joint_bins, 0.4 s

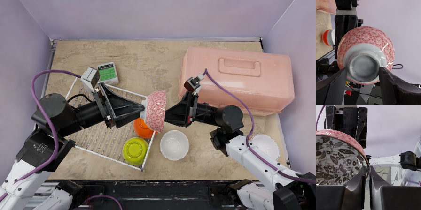R joints 25 81 36 61 -53 102, 243 -23 307, 20 97 15, 4 15 -99, 4. L joints -26 61 59 -7 36 -81, 240 43 372, 45 -88 -15, 2 -16 99, 50. Camera 79 -16 847, 34 1 -94, 0 -100 -1

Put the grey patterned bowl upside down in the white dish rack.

127 129 128 130 126 128 55 128 129 129 128 129 128 100
